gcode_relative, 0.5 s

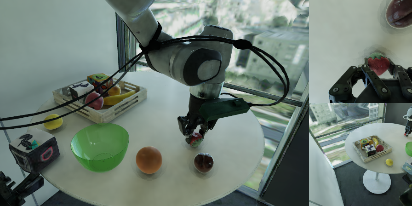R 645 -254 24, 0 1 -100, -83 56 1, 46. Camera 153 -404 430, 73 47 -49, 56 -83 4

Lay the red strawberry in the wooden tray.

G91 G1 X3.3 Y20.4 Z33.3 A0.1 B0.1 C-2.5 S5.7
